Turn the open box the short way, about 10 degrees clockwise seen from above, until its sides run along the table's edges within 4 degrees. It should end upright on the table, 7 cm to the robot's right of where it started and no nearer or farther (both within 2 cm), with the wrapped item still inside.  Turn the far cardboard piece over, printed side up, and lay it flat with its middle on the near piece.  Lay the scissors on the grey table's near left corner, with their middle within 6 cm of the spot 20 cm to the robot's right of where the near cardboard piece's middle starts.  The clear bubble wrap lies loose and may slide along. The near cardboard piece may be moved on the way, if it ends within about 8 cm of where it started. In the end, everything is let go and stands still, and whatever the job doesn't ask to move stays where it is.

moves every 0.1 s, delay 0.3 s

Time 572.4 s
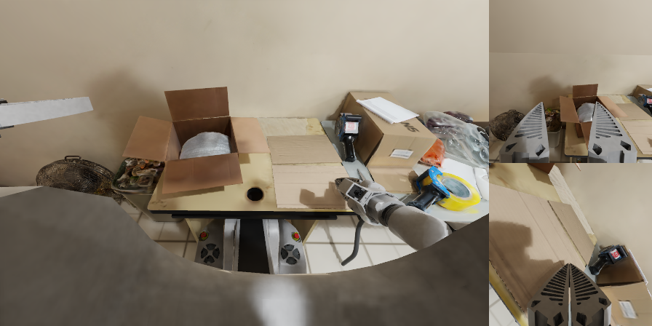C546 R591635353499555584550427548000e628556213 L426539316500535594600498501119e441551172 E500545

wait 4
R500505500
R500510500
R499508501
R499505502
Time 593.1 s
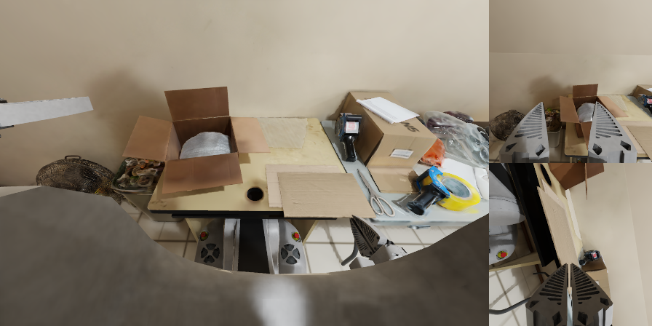C546 R589634316504528596524407526005e571554170 L426539316500535594600498501119e441551172 E500545

R496506498505499496500
R496506499505499496511
R498506499505499496511
R499506499504499497506
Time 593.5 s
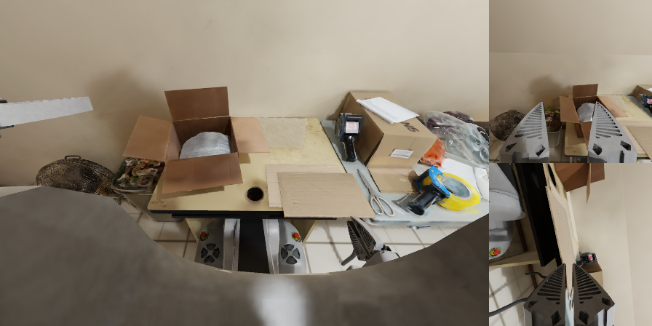C546 R587635315504520598516403519014e569558172 L426539316500535594600498501119e441551172 E500545

R498505499503499497500
R497505499503499497500
R498505499503499497500
R499504500502500498500
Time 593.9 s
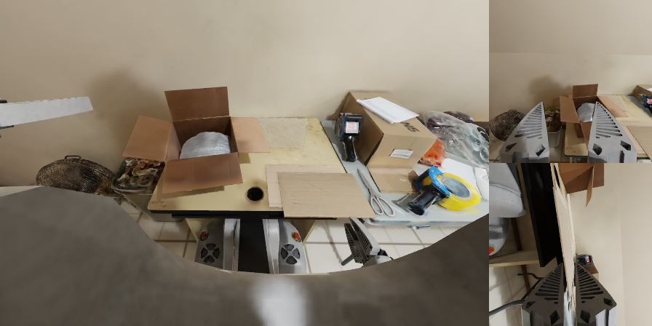C546 R587637315503513599510401513024e569562174 L426539316500535594600498501119e441551172 E500545

R499503500502500498512
R499503499502499498512
R499504499502499498506
R498503500503499498500
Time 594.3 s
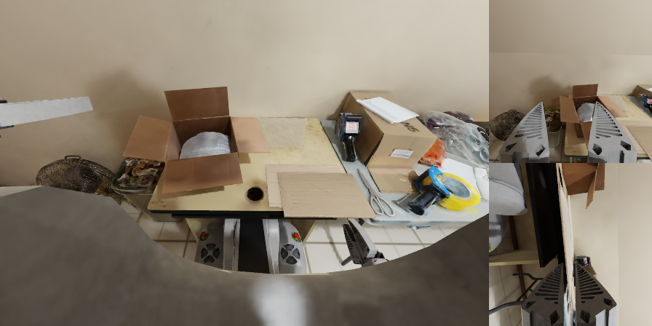C546 R586638315503510599507401510030e569565176 L426539316500535594600498501119e441551172 E500545

R497503500503500498500
R498504499502500498500
R499504499502500498500
R499504499502499497500
